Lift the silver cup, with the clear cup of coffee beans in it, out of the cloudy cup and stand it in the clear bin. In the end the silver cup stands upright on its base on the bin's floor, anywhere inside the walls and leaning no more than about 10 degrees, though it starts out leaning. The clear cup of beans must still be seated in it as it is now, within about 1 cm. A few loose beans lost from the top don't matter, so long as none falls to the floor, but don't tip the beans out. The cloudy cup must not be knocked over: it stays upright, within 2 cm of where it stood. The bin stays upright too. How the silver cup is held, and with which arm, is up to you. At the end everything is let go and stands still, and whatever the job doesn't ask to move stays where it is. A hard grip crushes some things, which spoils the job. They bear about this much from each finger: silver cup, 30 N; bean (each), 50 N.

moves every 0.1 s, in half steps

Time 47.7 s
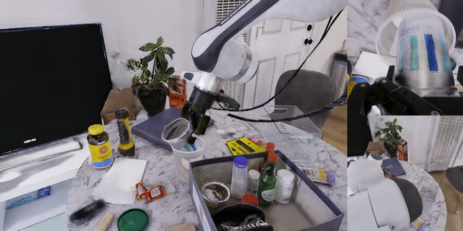C526 R504607413459590483529496405087e601489350

R495504507
R497502506
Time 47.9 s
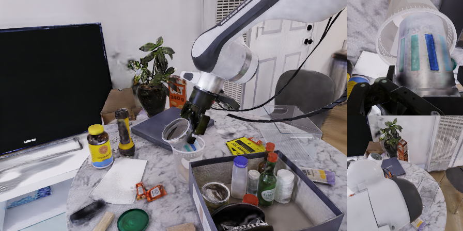C526 R503607413459590484529496404087e601489350

R497502506
R498504502
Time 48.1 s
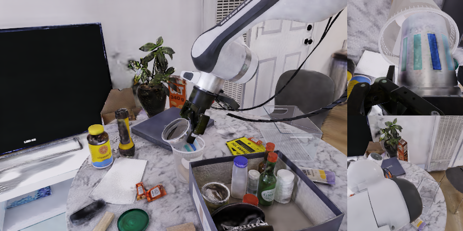C526 R503607414459590485529497404087e601489350

R500504500
R500504498
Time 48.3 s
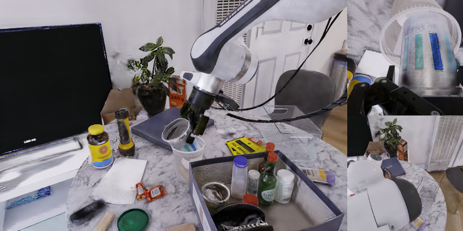C526 R503607414458590486529498404087e601490350

R502502498
R504500498
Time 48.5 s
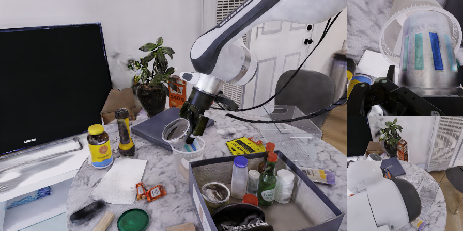C526 R502607414458590486529498404087e600490350

R506500499
R506500499
R506500499
R504498500500500500495
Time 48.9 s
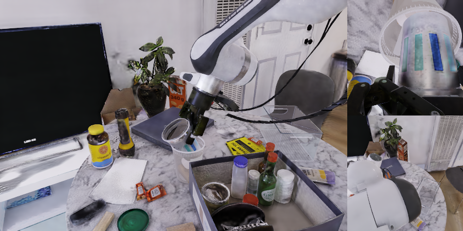C526 R503608414458590486529498404087e600490350

R502498498500500500495
R498494496500500500495
